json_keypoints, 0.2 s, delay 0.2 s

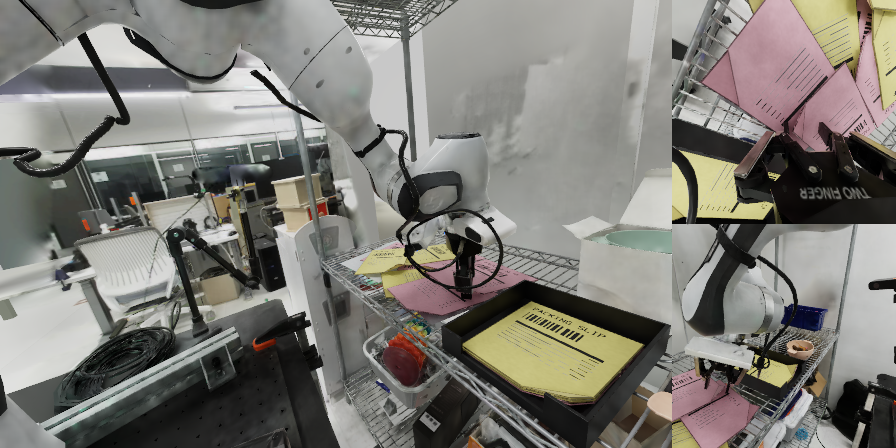R 731 100 29, 21 16 -97, 77 58 26, 56. Camera 308 -266 342, 32 92 -23, 92 -36 -16
{"arm": {"points": [705.8, 81.3, 144.7, 701.6, 78.2, 19.0, 760.2, 122.2, 38.9]}}

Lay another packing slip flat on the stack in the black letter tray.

{"arm": {"points": [703.5, 80.6, 146.4, 698.9, 77.3, 20.7, 757.7, 121.4, 40.4]}}
